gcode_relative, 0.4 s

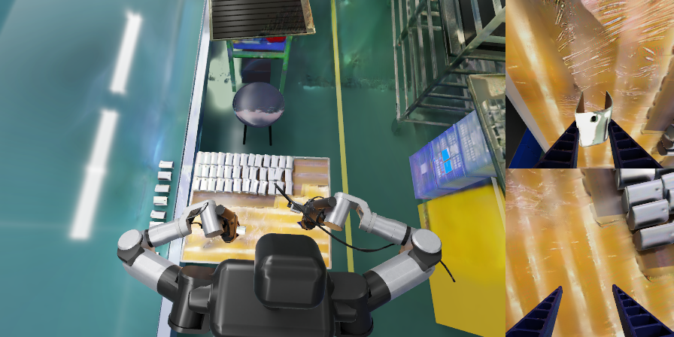R 299 -142 104, 10 39 -91, 97 -26 0, 62. L 227 128 82, -1 -25 -97, 100 -2 -1, 34. Camera 68 48 1319, 34 2 -94, 4 -100 -1

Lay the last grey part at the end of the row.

T1 G91 G1 X0.0 Y0.0 Z0.0 A0.0 B0.0 C0.0 S62.7
T2 G91 G1 X-0.1 Y5.5 Z0.1 A0.0 B0.0 C0.0 S27.0
